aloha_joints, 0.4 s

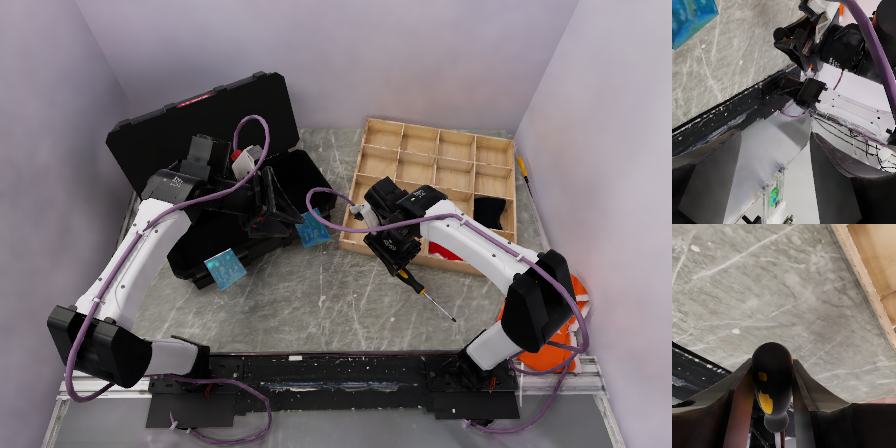R joints 38 89 72 -64 -1 -5, 214 -139 120, 11 12 -99, 68 -73 -1, 27. L joints -18 76 78 -55 44 -41, 233 89 280, 19 -79 -58, 4 -58 81, 53. Camera -178 11 956, 52 -2 -86, -1 -100 1
[-0.312, 1.333, 1.364, -0.968, 0.770, -0.710, 0.60, 0.659, 1.552, 1.258, -1.118, -0.022, -0.082, 0.30]

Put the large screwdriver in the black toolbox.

[-0.329, 1.335, 1.351, -0.941, 0.756, -0.729, 0.61, 0.624, 1.587, 1.322, -1.128, -0.101, -0.037, 0.00]
